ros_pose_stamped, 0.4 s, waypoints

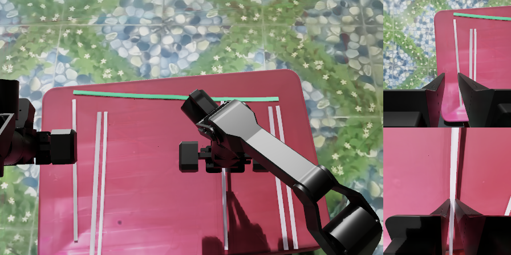R 314 -63 39, -2 -2 -100, -3 -100 2, 5. L 323 305 162, 30 1 -95, 1 -100 0, 20. Camera 39 14 957, 38 -1 -93, -3 -100 0
right_pose: {position: {x: 0.3136, y: -0.0631, z: 0.0391}, orientation: {x: 1.000, y: -0.015, z: -0.012, w: 0.008}}
right_gripper: {position: 0.0054}
left_pose: {position: {x: 0.3231, y: 0.3046, z: 0.1622}, orientation: {x: -0.988, y: -0.004, z: -0.154, w: 0.002}}
left_gripper: {position: 0.0202}

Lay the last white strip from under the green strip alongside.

right_pose: {position: {x: 0.3120, y: -0.1607, z: 0.0280}, orientation: {x: 1.000, y: -0.003, z: -0.012, w: 0.007}}
right_gripper: {position: 0.0021}
left_pose: {position: {x: 0.3232, y: 0.3046, z: 0.1621}, orientation: {x: -0.988, y: -0.004, z: -0.154, w: 0.002}}
left_gripper: {position: 0.0210}
